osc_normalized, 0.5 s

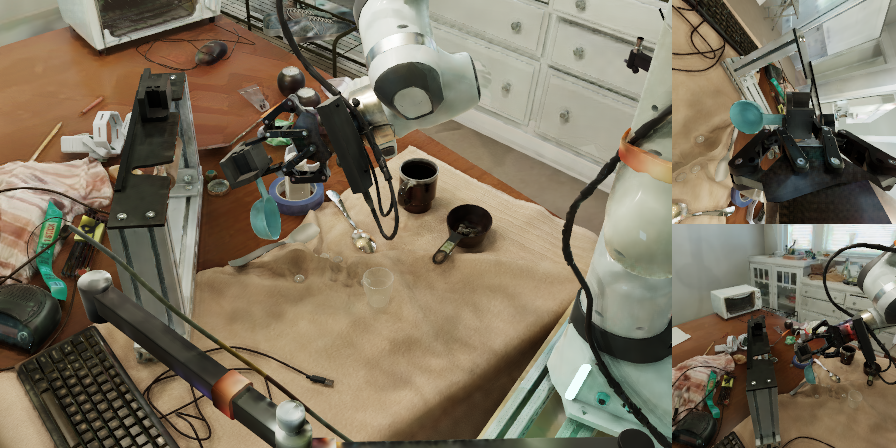R 556 85 265, 75 50 -43, 52 -3 86, 46. Camera -118 763 948, 46 -60 -65, -79 -61 0

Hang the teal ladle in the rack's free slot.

[0.112, 0.220, 0.110, -0.019, -0.399, 0.202, 0.86]
